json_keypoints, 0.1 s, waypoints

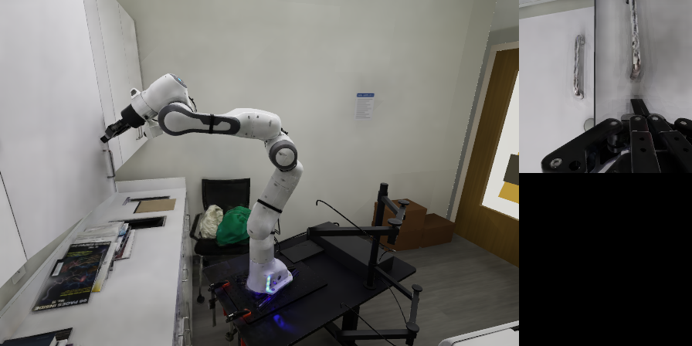R 530 -216 699, 70 -41 -58, 52 86 1, 0. Camera 563 863 857, -51 -81 -29, -84 54 0
{"arm": {"points": [446.5, -166.0, 768.6, 525.1, -224.3, 698.5, 535.7, -206.8, 698.7]}}

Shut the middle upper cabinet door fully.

{"arm": {"points": [489.9, -182.7, 772.2, 567.6, -244.9, 704.4, 578.5, -228.0, 704.4]}}
